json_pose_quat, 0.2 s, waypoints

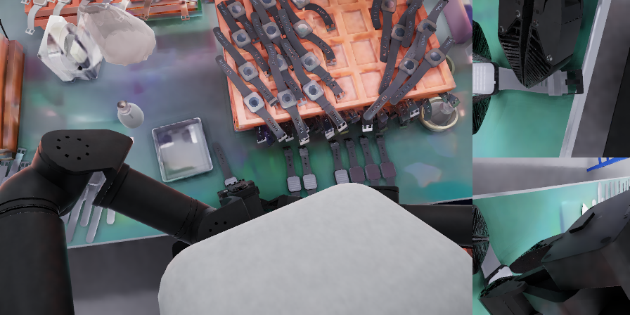R 230 5 18, 26 82 -51, 95 -30 0, 0. L 282 18 23, 30 7 -95, -22 98 1, 34. Camera 150 30 886, 25 -3 -97, -14 -99 0
{"right": {"position": [0.230, 0.005, 0.018], "rotation": [0.293, -0.701, -0.512, -0.402], "gripper": 0.000}, "left": {"position": [0.282, 0.018, 0.023], "rotation": [0.155, -0.107, 0.982, 0.020], "gripper": 0.034}}

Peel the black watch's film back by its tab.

{"right": {"position": [0.227, 0.000, 0.010], "rotation": [0.285, -0.705, -0.518, -0.391]}, "left": {"position": [0.286, 0.020, 0.029], "rotation": [0.021, -0.108, 0.994, 0.002], "gripper": 0.022}}
